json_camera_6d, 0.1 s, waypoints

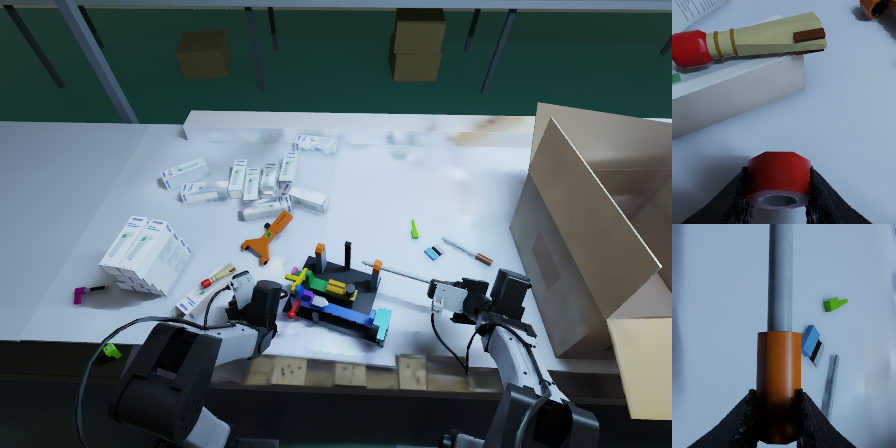R 274 156 839, -27 -20 94, 23 -96 -14, 20. L -252 199 900, -52 -16 84, 83 -32 45, 27. Camera 872, -1 -62 -78
{"right": {"position": [0.274, 0.156, 0.839], "rotation": [-0.936, -0.176, -0.304, 0.227, -0.964, -0.139], "gripper": 0.020}, "left": {"position": [-0.252, 0.199, 0.900], "rotation": [-0.197, -0.934, -0.299, 0.832, -0.320, 0.453], "gripper": 0.027}}

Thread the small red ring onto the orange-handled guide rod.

{"right": {"position": [0.273, 0.155, 0.839], "rotation": [-0.934, -0.178, -0.311, 0.230, -0.963, -0.139], "gripper": 0.000}, "left": {"position": [-0.249, 0.204, 0.907], "rotation": [-0.255, -0.831, -0.495, 0.803, -0.467, 0.371], "gripper": 0.000}}
